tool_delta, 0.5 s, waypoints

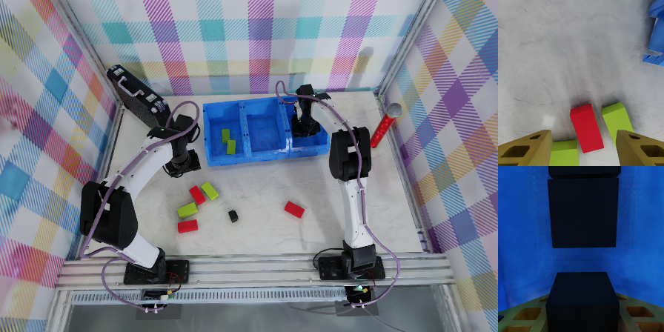R 193 933 667, -4 98 19, 99 1 13, 30. L -224 835 460, -6 98 19, 95 0 31, 45. Camera 957, -1 87 49, 100 2 0

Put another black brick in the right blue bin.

R501503500499500500470 L498499500501500500501
